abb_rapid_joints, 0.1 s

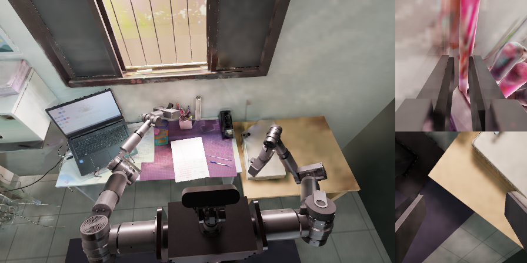R joints 151 -65 -117 -107 69 141 15, 342 -311 146, 0 0 -100, 66 -75 0, 52. L joints -145 -90 141 -45 -53 33 -1, 834 120 138, 62 -55 -56, -52 -82 24, 8. Camera -159 38 1314, 56 -3 -83, -8 -100 -2
T_ROB_R: MoveAbsJ [150.7,-65.5,-117.3,-107.1,69.0,141.3,15.2], vmax, fine, tool0;
T_ROB_R: g_MoveTo 52.0;
T_ROB_L: MoveAbsJ [-145.3,-90.0,141.1,-44.9,-52.7,32.6,-1.5], vmax, fine, tool0;
T_ROB_L: g_MoveTo 8.3;

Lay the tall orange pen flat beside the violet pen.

T_ROB_R: g_MoveTo 51.0;
T_ROB_L: MoveAbsJ [-145.6,-90.5,140.9,-43.5,-53.6,32.4,-0.5], vmax, fine, tool0;
T_ROB_L: g_MoveTo 8.0;
